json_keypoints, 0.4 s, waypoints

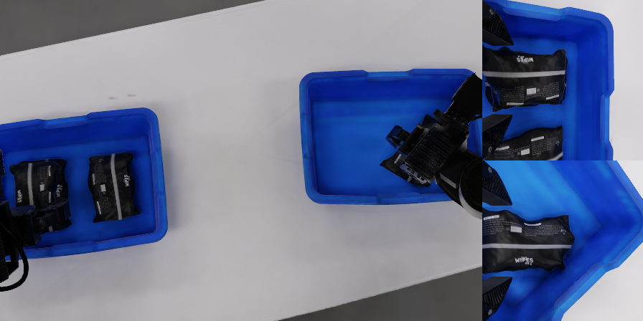R 447 -314 32, 16 -24 -96, -79 -61 2, 86. L 498 358 68, 42 -5 -91, -10 -100 1, 83. Camera 219 66 1060, 27 -6 -96, -22 -98 0
{"right": {"points": [428.3, -284.9, 146.4, 489.4, -281.8, 30.3, 405.6, -346.7, 32.9]}, "left": {"points": [447.8, 363.9, 176.8, 492.8, 307.0, 68.2, 502.7, 410.0, 67.6]}}

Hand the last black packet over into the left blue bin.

{"right": {"points": [427.1, -284.8, 137.4, 487.3, -282.2, 21.1, 404.4, -346.4, 24.1]}, "left": {"points": [427.4, 350.9, 232.7, 477.1, 290.7, 125.7, 485.4, 402.3, 125.3]}}
